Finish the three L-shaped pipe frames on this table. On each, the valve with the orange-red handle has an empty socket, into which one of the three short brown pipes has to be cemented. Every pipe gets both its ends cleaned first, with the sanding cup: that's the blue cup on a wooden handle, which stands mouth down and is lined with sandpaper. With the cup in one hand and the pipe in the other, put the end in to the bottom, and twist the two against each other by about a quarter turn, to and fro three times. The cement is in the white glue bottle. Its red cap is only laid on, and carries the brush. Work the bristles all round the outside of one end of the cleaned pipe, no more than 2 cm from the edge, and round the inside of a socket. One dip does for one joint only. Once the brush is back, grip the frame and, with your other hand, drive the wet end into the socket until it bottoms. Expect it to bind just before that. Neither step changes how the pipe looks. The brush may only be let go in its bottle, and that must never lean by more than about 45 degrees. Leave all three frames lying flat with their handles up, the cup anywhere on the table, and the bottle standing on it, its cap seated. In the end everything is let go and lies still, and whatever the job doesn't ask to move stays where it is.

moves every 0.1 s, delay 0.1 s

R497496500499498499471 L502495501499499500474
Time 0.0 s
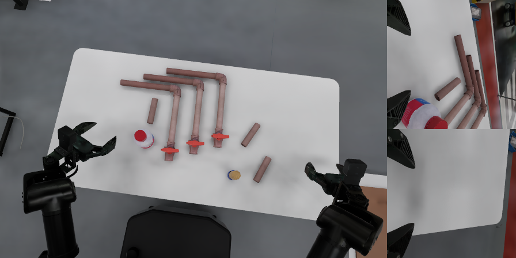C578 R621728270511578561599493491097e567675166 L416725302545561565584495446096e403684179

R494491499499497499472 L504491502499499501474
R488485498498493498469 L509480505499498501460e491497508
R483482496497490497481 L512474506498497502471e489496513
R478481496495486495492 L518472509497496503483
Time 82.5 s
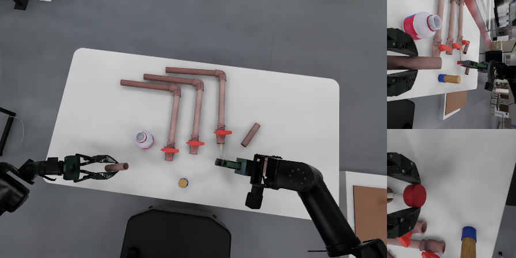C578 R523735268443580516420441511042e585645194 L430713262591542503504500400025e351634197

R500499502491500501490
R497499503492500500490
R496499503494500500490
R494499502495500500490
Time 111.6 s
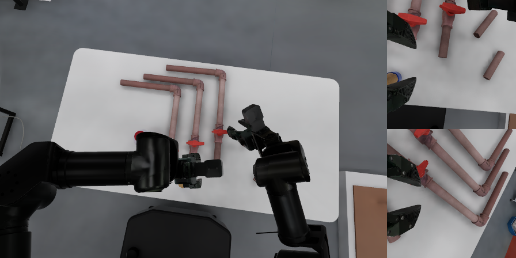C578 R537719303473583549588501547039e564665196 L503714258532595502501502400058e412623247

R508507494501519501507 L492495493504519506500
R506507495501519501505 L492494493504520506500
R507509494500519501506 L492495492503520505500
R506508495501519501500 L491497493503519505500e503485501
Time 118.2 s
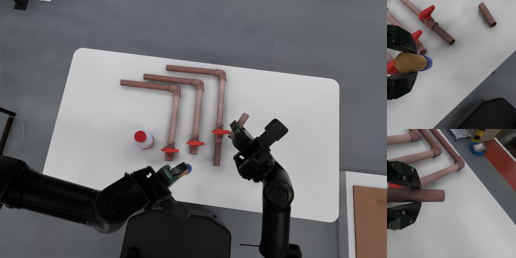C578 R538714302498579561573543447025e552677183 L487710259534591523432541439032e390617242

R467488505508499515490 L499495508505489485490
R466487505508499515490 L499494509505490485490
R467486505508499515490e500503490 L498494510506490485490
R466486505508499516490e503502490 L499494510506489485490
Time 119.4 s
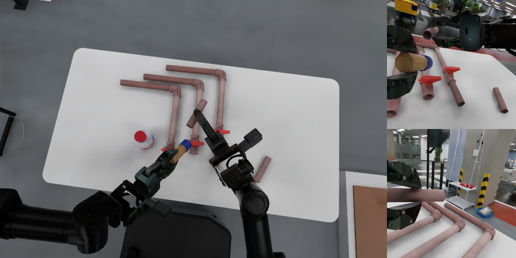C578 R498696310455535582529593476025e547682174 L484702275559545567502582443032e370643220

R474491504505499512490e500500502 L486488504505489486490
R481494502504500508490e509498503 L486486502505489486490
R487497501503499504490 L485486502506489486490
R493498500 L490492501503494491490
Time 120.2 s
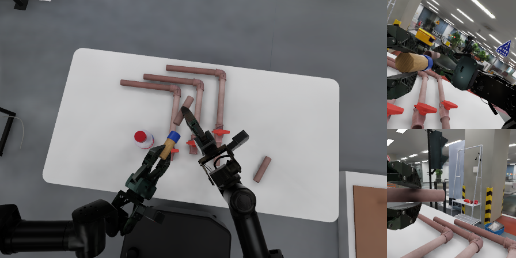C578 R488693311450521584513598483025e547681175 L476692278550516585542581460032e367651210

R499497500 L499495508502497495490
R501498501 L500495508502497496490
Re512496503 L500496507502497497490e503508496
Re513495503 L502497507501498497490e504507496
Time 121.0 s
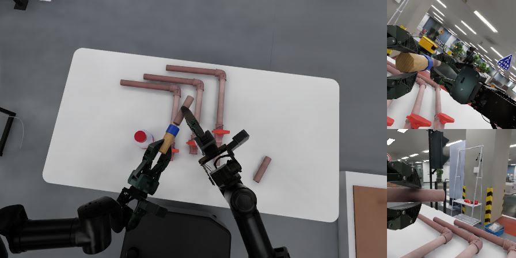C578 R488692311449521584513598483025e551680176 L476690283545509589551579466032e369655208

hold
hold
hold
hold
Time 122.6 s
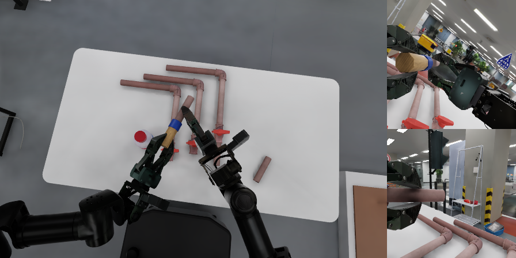C578 R488692311450521584513598483026e552679176 L478690288546510588551579464032e371655210

L504499505
L505499506
L505498507
L505498507
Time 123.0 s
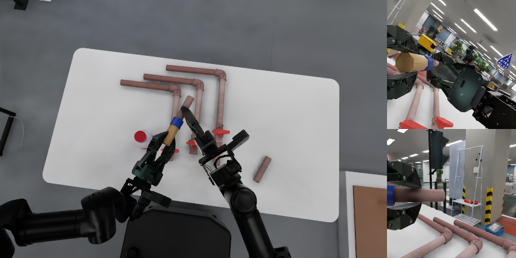C578 R488692311449521584513598483026e552679176 L479691290546510588551579464032e372655211

L504498504494499487490
L502498502487497474490
R496501498 L499500501480495462490
R496501498 L499500501475494454490
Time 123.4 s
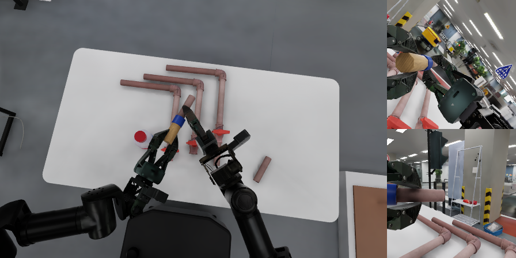C578 R489692312450521584513598483026e552679177 L480690291547509588574550455032e372659207

R496501498 L498501501474494451490e505525467
R497501498 L498501502475494451490e511528465
R496501498 L498501501474493450490
R496501498 L498501501474494451490
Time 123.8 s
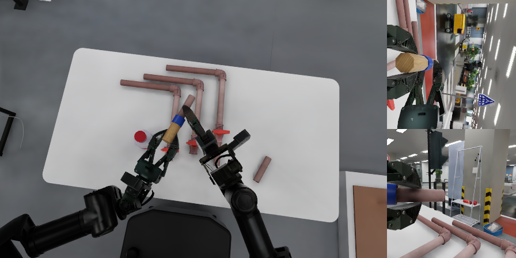C578 R489692312450521584513598484026e552679177 L481690291547510588587480456032e374666197

R497501498 L498501502478495459490
R497501498 L498501502482495467490e514516477
R497501498 L498501501497498496490e505506489
R496500498 L498501501511501521490
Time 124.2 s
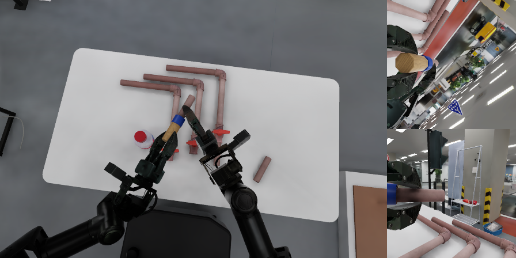C578 R489692312450521584513598483026e552679177 L480690291546510588567430473032e379672189

R497500498 L499499502521505538490
R498500499 L500499502525506547490
R498500499 L500498502526506550490
R498499499 L501497502526506549490e491484520
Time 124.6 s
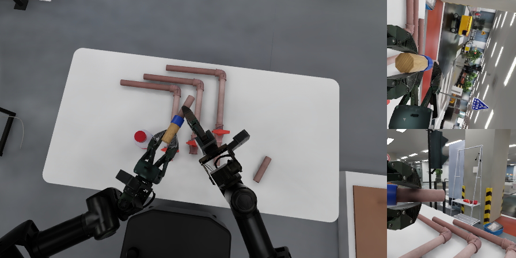C578 R488693312450521584514598483026e552679177 L480691290546510588589486456032e375668195

R498499499 L501497502526506549490e495487518
R497499499 L501497501526506549490
R497499499 L501497501522505541490
R497499499 L502497501518504533490
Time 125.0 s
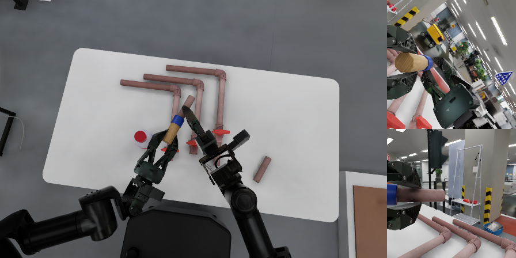C578 R489693312450521584514598483026e552679177 L480691291546510588563567460032e373662203

R497499499 L502498501503501505490
R498499499 L502498500489498479490
R497499498 L499498502480496462490e499515472
R497499498 L499499502476495454490e504520466
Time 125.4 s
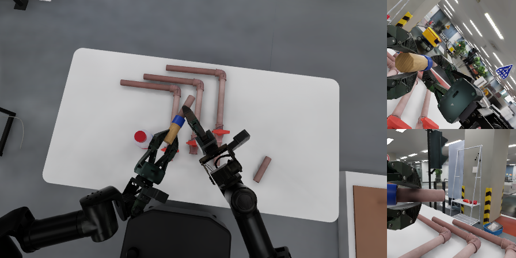C578 R489692312450521584513598483026e552679177 L480690291547510588570557457032e373662203

R497500498 L498500501474494451490
R496501498 L498501501474494451490
R497501498 L498501502474494451490
R497501498 L498502502474493451490
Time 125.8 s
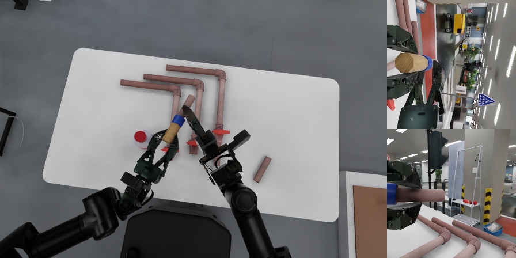C578 R489692312450521584513598484026e552679177 L480690291547510588587480455032e376670190

R497501498 L498502501478494459490e522520469
R496501498 L498502501482495467490e520516472
R496501498 L497501502497499495490
R496500498 L498500501511502521490
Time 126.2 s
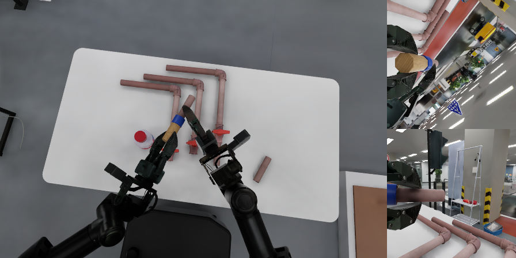C578 R489692312450521584513598483026e552679177 L480690290546510588566430473032e383676181

R497500498 L499499502521504539490
R498500499 L501499502525505547490
R498500499 L501498502526506549490
R498499499 L501498502526506549490e488485522
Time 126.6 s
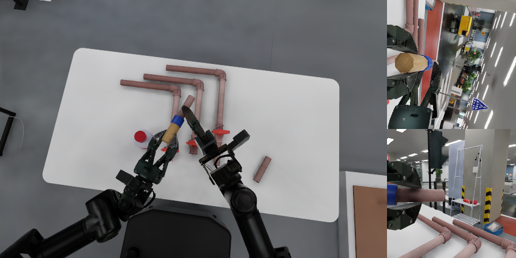C578 R488693312450521584513598483026e552679176 L480691290546510588589486456032e378672188

R498499499 L501498502526506550490e492487520
R497499499 L501497501525506549490
R497498498 L501497501522505541490
R497498499 L501497501518504533490
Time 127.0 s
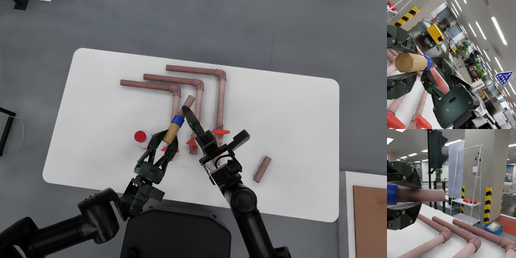C578 R489693312450522584514598483026e552679176 L480691291546510588568560458032e374666197

R497499499 L502498501509503518490
R497499499 L502498501502501505490
R497499499
R497499498
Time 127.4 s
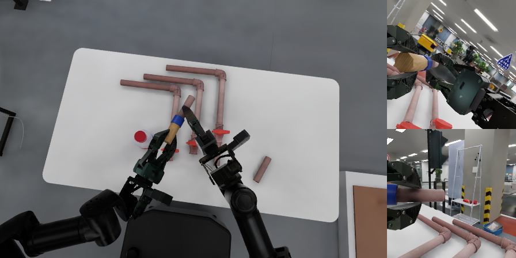C578 R489693312450521584513598483026e552679176 L480690291546510588551578464032e374664201

R497499498
R497499499
R497499499
R497499498
R497499498 L501499501494499488490
R497499499 L501499501487498475490
R497499498 L499499501480495461490
R497499498 L498500502475494453490
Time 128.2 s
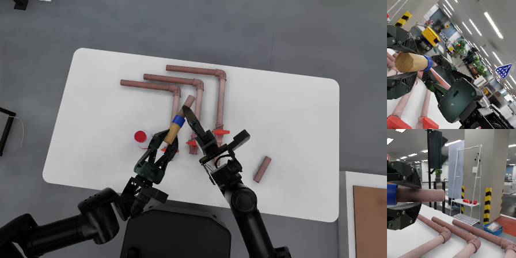C578 R489692312450521584513598483026e552679176 L480690291547510588569557457032e374666197

R496500498 L498500502474494451490
R497500498e507497502 L498501502474494452490e520524462
R496501498e508496503 L498501502474493451490e526525459
R495500498 L497501501474493450490
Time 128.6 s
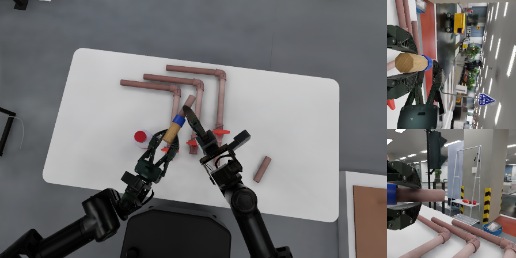C578 R489692312451521584513598483026e553679177 L481690291547510588587480455032e379673185

R496500498 L497502501478494459490
R496500498 L498501501482495467490
R497500498 L498501502498499496490
R496500498 L498500502511502521490
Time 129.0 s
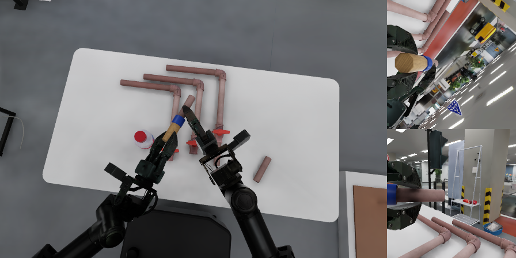C578 R489692312450521584513598483026e554679177 L480690290546510588567431473032e386678176

R497500499 L499500502520505539490e486492516
R498500499 L501499502525505547490e484489520
R497499499e506497502 L500498502526506549490
R497499499e506497502 L501498501526506549490
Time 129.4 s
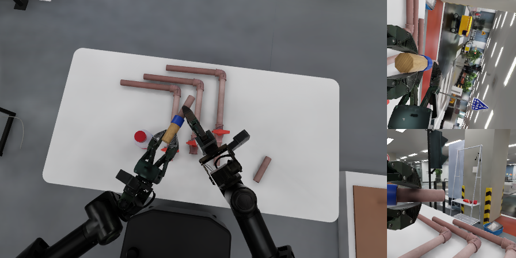C578 R489693312450522584513598483026e554678177 L480691290546510588588485456032e381675181

R497497499 L501497501527506549490
R498497499 L502497501526506549490
R498497499 L501497501522505542490e497490522
R497497499 L502497501518504534490e500494517
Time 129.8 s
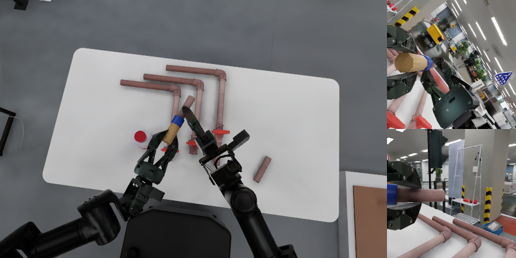C578 R489693312450522584514598483026e556678178 L480691291546510588568560458032e375669193

R497498499 L496497490509502518490
R498498499 L491496480502501505490
L487495471
R505500502 L486496467
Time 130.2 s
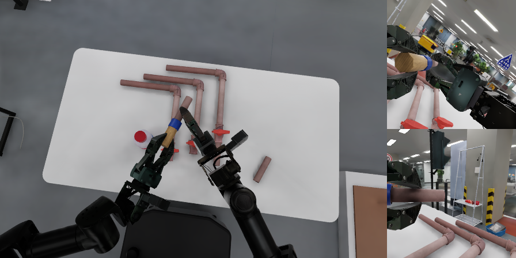C578 R487692311449521583513598484026e556678178 L477689286546510588551579465032e372666194

R504501502512496480490 L489497477500503500490
R503501502524491461490 L492499489500505500490
R501499501528488453490 L493499499499506501490
R500499500528488453490 L493499503499507501490
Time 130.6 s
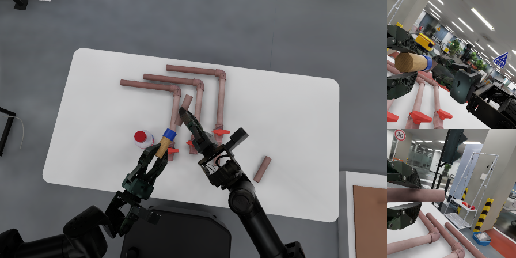C578 R488693311450521584548588507025e561674181 L473689278550510586549578462032e365660190

R500499500528488453490 L492496506500507501490
R500500500528488453490 L491497507500508502490
R500499500528488454490 L491497508500509502490
R500499500528488454490e513485511 L489497510500509502490
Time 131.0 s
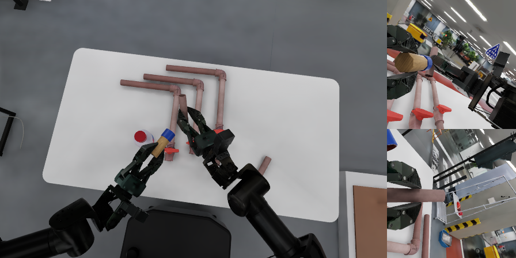C578 R488692311450521584585528544025e570667186 L470688279560512579544578455032e359652192

R499500499528488453490e511485511 L488497511500509502490
R499499500528488454490 L488497511500510501490
R500498500528488454490 L488497513500510501490
R501499501528488453490 L487497515500510502490
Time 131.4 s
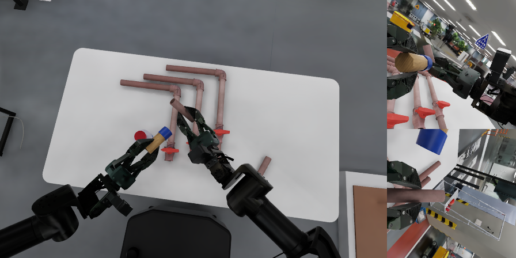C578 R487693311449521584569452554025e574660191 L467688282571514569536578448032e355644194

R500499500528488453490 L488496515500510502490
R500498500528488453490 L489497516500510502490
R507498490517488475490e514486498 L498497508500510502490
R515498481505488495490e521489484 L507496499500509502490
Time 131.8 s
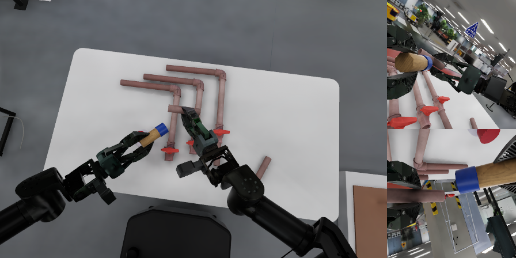C578 R487692310448521583515407533025e579652196 L463687286580516557525578442032e354641196

R528503479500491502490 L515495492500510501490
R528502480500491502490 L517497492500510501490e506510504
R526502479500490502490 L518498492500509501490e508512504
R527501480501490502490 L518497491500508500490
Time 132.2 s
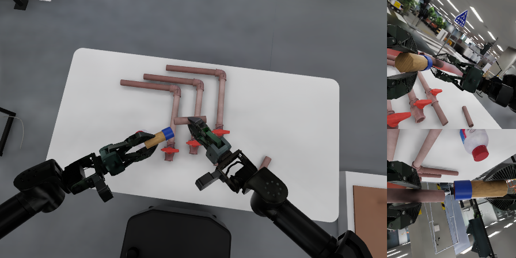C578 R494691301434518573511406533025e586647190 L469686283587518545515578439032e356643198

R525501482501491502490 L518499490499507500490
R521502486500493501490 L517498492500505501490
R516501489500495501490 L515499493500504501490
R510500494 L510498495500503500490
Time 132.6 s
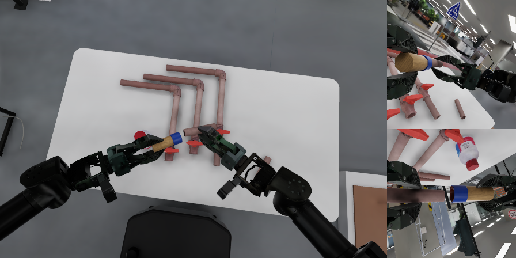C578 R501692293425515564510406534025e590643187 L475686280591520538509577437032e358646200

R509501495500497500490 L509499496500503500490
R508500493501496500490 L509500495
R510500496501498500490 L509499495
R508500495500498501490 L509499495500502500490
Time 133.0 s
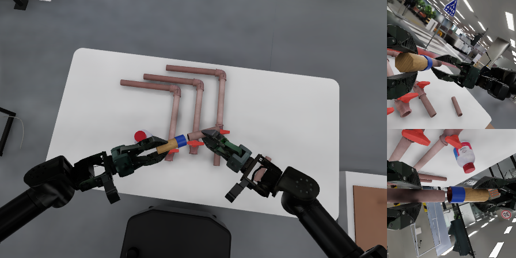C578 R504692290422514560509406534025e591642186 L478686278591520535507577437032e359647201

R507500496500497501490 L508499495
R508500496 L508499496
R506500496500498500490 L508499496500502500490
R504500496 L507499496
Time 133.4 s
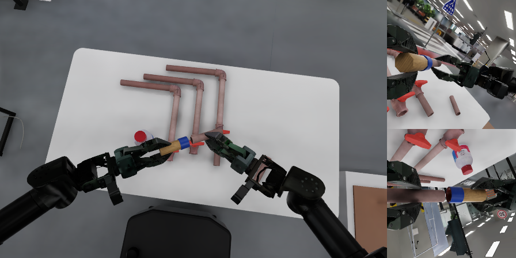C578 R506691288419513558509406534025e592642186 L481686277592520534506577436032e360648201

R504500500 L503499499
hold
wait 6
L502500501
L503500503499501500490
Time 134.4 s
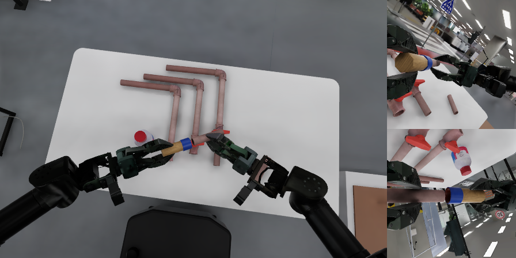C578 R507691287419513557509406534025e592641186 L483686276593520532506577436032e361649202

L506500504
L507500505
L508501503
L507503503
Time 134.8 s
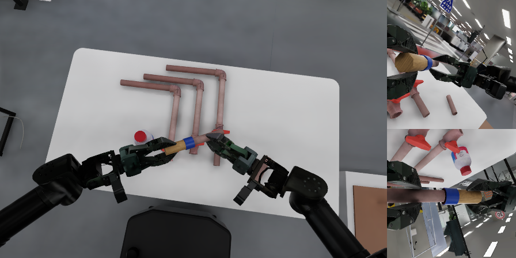C578 R507691287419513557509406534025e592641186 L485686277593520531505576436032e363651203

L508503503
L507502503
L504501502
L504501502
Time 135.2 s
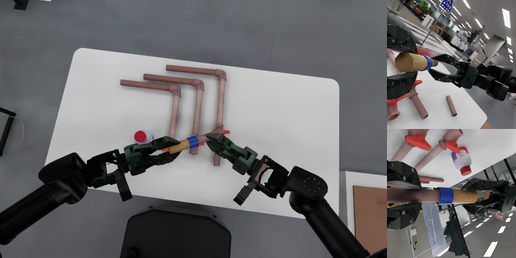C578 R507691287419513557509406534025e592641186 L488687278593520531505576436032e365653204

L506502502
L507501502
L506501503
L503501502487497495490
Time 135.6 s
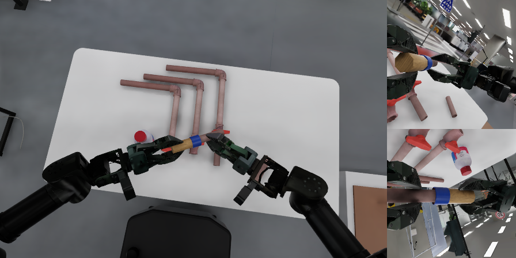C578 R508691287419513557509406534025e592641186 L490687279593520531505576436032e366654205

R498500500 L501500501474494491490
R497499499 L500500499460491486490
R497499499 L501499498451490483490
R497499499 L501499498448489482490
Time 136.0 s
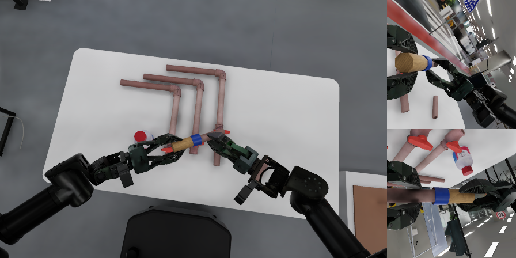C578 R508692288419514557509406534025e592641186 L491688279593520532522539411032e367656204

R497499499 L501498499449489482490e505511490
R497499498 L501498499449489482490e507513491
R497499498 L500498500448488482490
R497499498 L500499500457490486490
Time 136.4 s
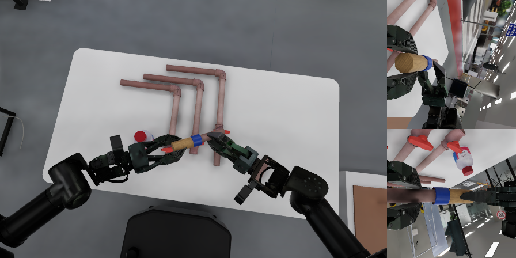C578 R508692288419514557508406534025e592641186 L491688279593520531537460416032e368659201

R497499498 L500500500466493488490
R498499498 L500500500495499498490
R498499499 L500501500522504507490
R498499498 L500500499540509513490e499502495
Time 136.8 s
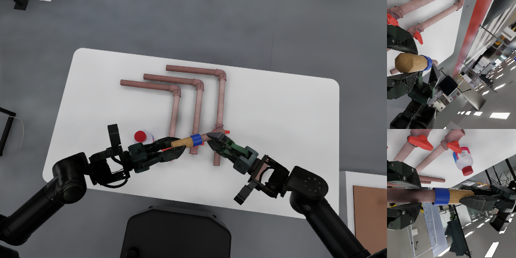C578 R508692288419514557508406534025e592641186 L491687280593520531537437432032e370660201

R498500498 L501500498548511516490e499502494
R498500499 L501500498551511517490
R498500498 L501501497551511517490
R498500498 L501502498551511517490
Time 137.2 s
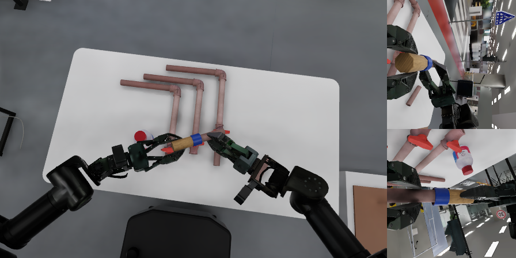C578 R508691288419513557509406534025e592641186 L491687280593520532531506405032e369660200

R498500499 L501502499551511517490
R498500499 L500501499542509514490
R497500499 L500501500534508512490e502501503
R498500499 L500500500505501502490e503505497
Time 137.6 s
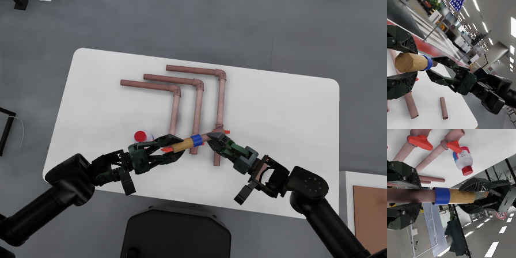C578 R508692288419514557508406534025e592641186 L491688279593520531509570429032e369659201

L501499500477495492490
R498500499 L501500499459491486490
R498500499 L501499499451489483490
R498499498 L501499499449489482490
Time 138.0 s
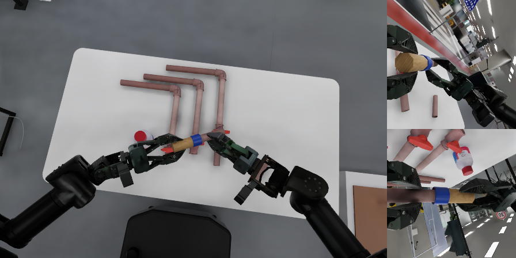C578 R508692288419514557508406534025e592641186 L491688279593520531522538410032e370661199

R498499498 L501498499449489482490
R498499498 L500498499449488482490e511514491
R497499499 L500498500449488483490e516517492
R497499499 L500499501457490485490
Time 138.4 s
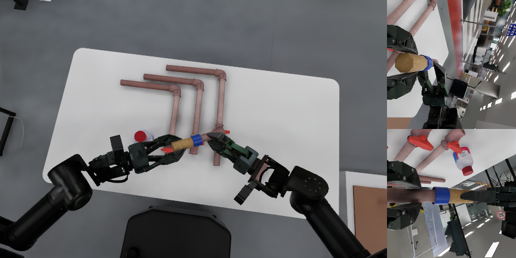C578 R508692288419514557508406534026e592641186 L491688279593520531537460416032e372665197

R498499499 L499499501465492488490
R498499499 L499500501495499498490
R498499499 L500500501522505507490
R498500499 L501500499540508513490
